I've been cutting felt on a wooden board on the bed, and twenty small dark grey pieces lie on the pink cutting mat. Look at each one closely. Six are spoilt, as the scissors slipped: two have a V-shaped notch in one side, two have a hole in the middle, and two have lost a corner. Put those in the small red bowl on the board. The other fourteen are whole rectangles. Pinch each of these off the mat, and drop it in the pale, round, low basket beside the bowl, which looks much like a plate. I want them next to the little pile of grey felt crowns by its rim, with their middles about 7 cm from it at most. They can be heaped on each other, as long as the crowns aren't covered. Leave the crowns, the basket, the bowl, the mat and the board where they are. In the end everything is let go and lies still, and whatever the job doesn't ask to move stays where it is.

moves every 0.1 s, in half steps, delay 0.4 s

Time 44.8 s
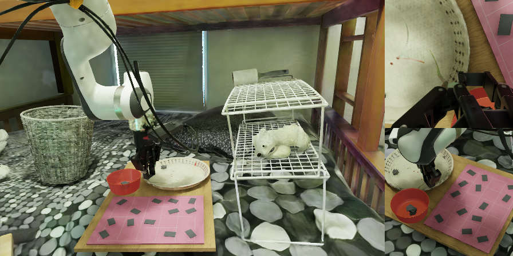C517 R461603455503600502451503413030e430464368

R513544551497504504490
R508530532
R505512517
R501502508
R499496504
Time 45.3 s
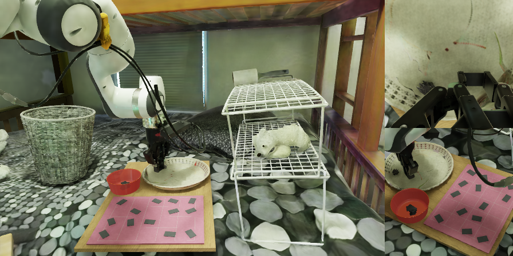C517 R466610477500600502450502413030e435480380

R498494502
R496496501
R494496501
R494496501
R496498501
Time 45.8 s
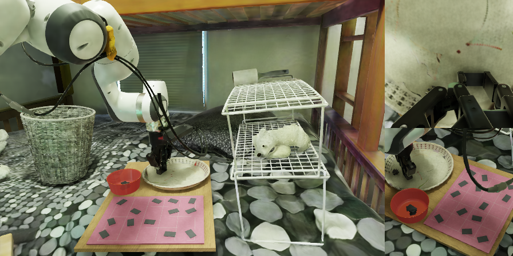C517 R468613480500600502449502414030e436485383

hold
hold
hold
R500494500500500502516
R498490500500498502516
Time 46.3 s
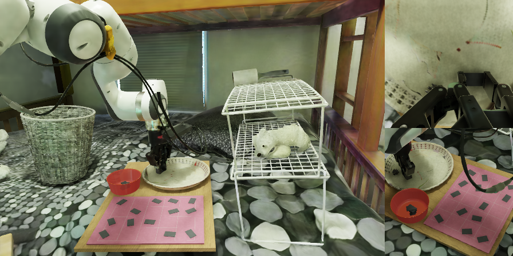C517 R467612480500600501450501414030e435485383

R498478487500500500516
R499468473500500500509
R499460437
R498456398
R497458359500502500490
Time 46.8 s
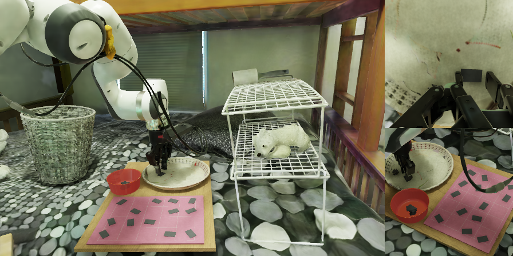C517 R467612480500600500449500414041e435485383

R495462337502502500490
R492468330506502499493
R490474330509502497500
R489480348511502496500
R488484366511500494500
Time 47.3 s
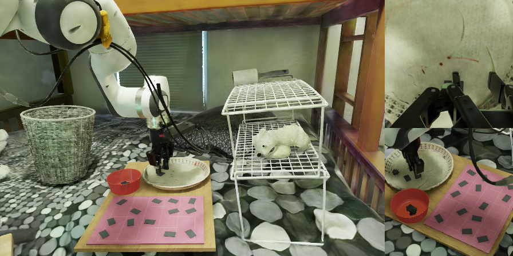C517 R470608469500600498448498414039e435478378

R483492393509500494500
R481500413507500495500
R478514439505498497500
R479528460
R479528472502496498500
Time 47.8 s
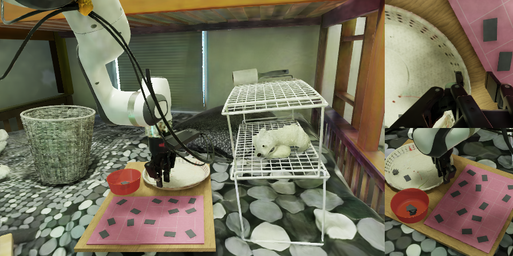C517 R473607444500600501446501416035e434465365

R479528480500496498500
R482524487
R485522493502496498500
R487518496
R489514496
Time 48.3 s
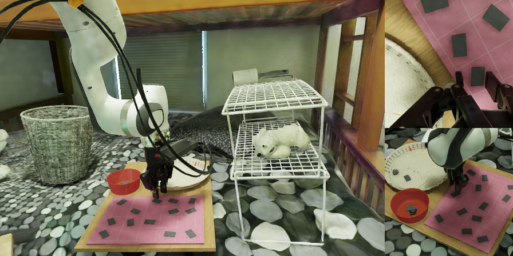C517 R471611434499600500445500417035e434463362

R492510499505496497500
R492506501505496497500
R493504503505496497500
R493502503505496495500
R493502503505496495500
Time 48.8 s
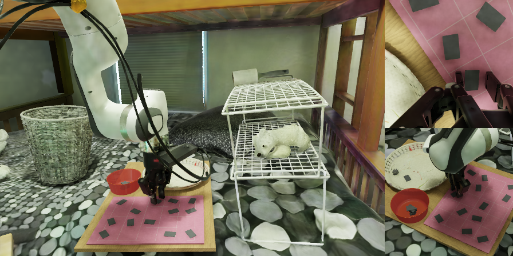C517 R469615432498600499445498416035e435464363

R492502501
R492502497
R496500497
hold
R499498496
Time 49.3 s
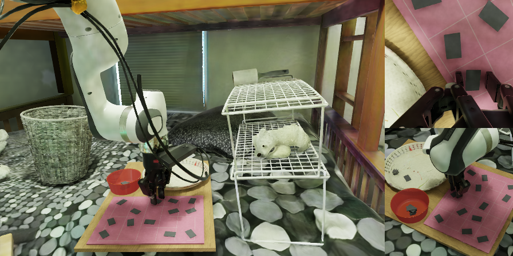C517 R469615432499600500447499415035e435464363

R499498496
R499498496
hold
hold
hold
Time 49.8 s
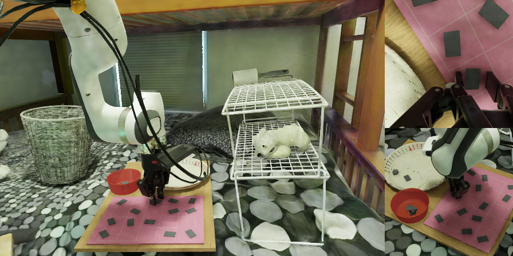C517 R469615433500600501447501415035e435464362

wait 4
R500496500
R500496500498500502464
R502494500498500502464
R502496502498500502468
R502496502498500502478
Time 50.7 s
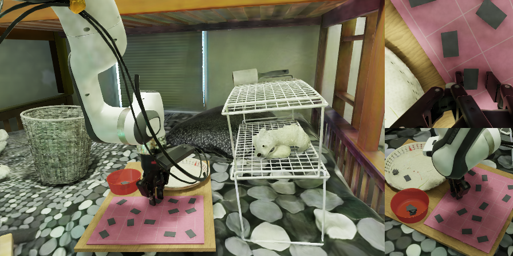C517 R468615432500600501446501416035e435464362

R501480508500500502482
R501464514500500502482
R509444550500500500482
R515430584
R522436636
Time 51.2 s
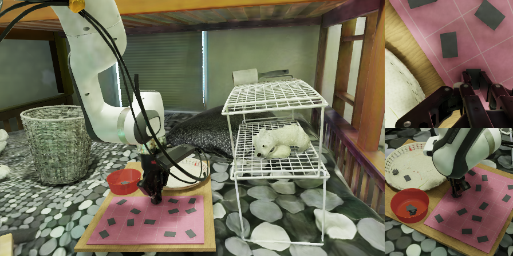C517 R468615432500600501446501416018e434464362

R524452673
R525482698
R525514714499502506490
R524546695499502508490
R526568673499504508490
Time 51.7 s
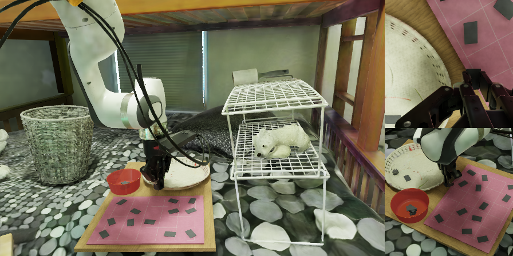C517 R471605442502600501447502415018e433463363

R525578633499504508490
R522576602499504506490
R516564568499504506490
R512548545
R509532530
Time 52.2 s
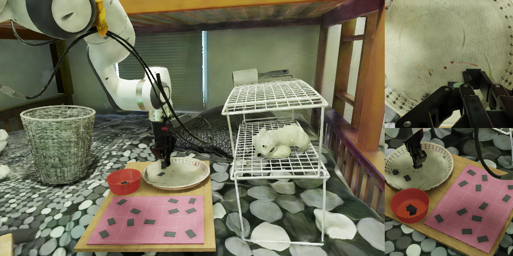C517 R474603473502600501448502414018e435476377

R504520521
R501516518
R497514516
R496514513
R496514513
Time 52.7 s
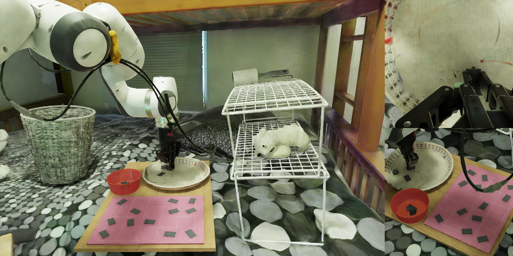C517 R476611482500600501446501416018e437489384

R498512510
R501506506
hold
hold
R501496496
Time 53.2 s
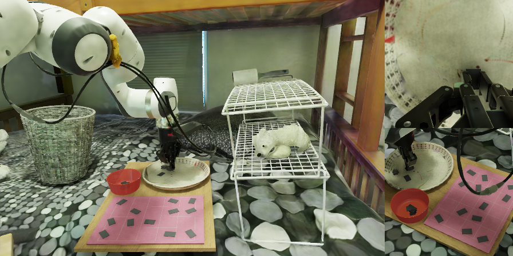C517 R476612483500600500446500416018e436491385

R499498496
R497498495
R497498495
R497498495
R497498495
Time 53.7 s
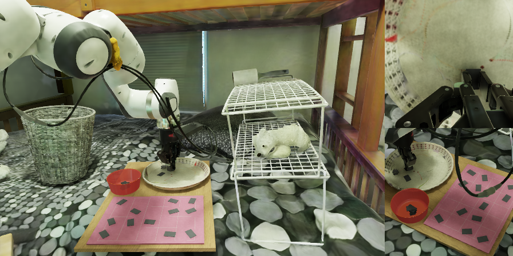C517 R477613484500600500447500415018e436492386

R497498495
R497498495
R497494495500500500518
R499488496500500500518
R501472484500498500518
R501456472500498500510
R504450432500496500500
R507450396500494500500
R507458357502494500500
R507468335504492501500
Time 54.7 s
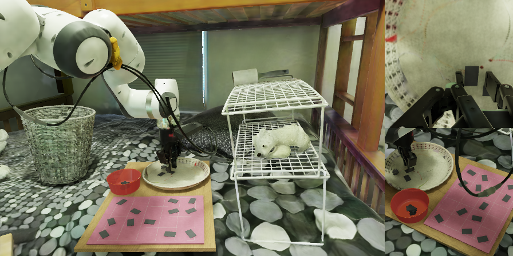C517 R477612484500600500447500415035e436491385

R509476327507492497500
R509480327509492496500
R507484347509492494500
R506486367512492492500
R500496400509490494500
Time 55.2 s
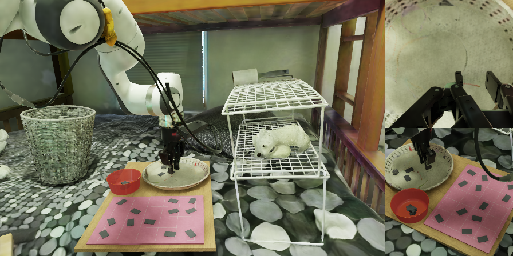C517 R481607464499600498449498414036e438478375

R495506426507490493500
R489520457505492495500
R489532480503494496500
R489532492501494496500
R494530499501496496500
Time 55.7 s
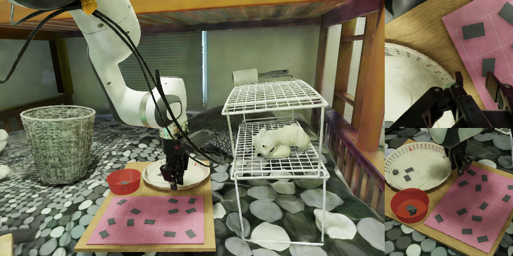C517 R485607438500600501452501412036e438466361

R497528506501496496500
R501524508
R504520511503496496500
R506516513503496494500
R507512516503496494500
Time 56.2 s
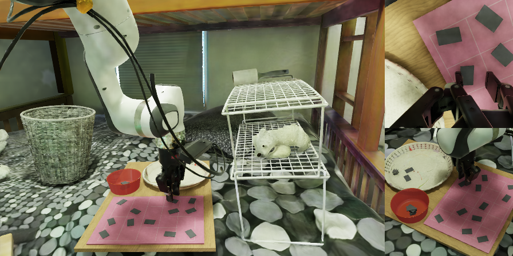C517 R482612431498600500453499412036e438466360

R509510516505496495500
R511508518505496495500
R511506518505496493500
R511506518505496493500
R511506518505496493500
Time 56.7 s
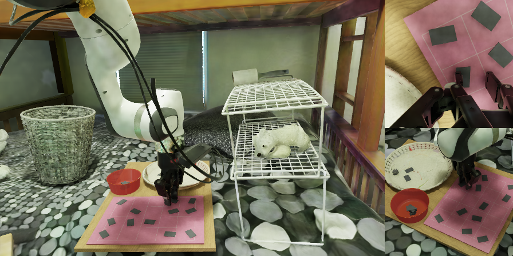C517 R480614429497600498454497411036e439467360

R508506514503498494500
R506506511
R505502507
R505500505
R504498503
hold
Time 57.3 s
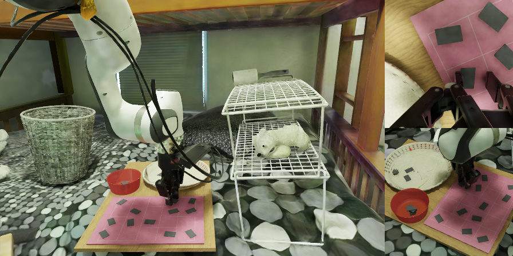C517 R481615431499600500456500410036e439467360

hold
hold
hold
R500498500
R500496500500500502464
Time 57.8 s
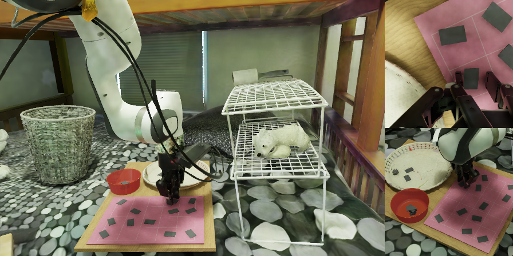C517 R482615432500600501455500411036e439468361

R500496500500500502464
R498496500500500502467
R496498497500500502478
R495482503500500502482
R497468508500500502482
R495448542500500502482
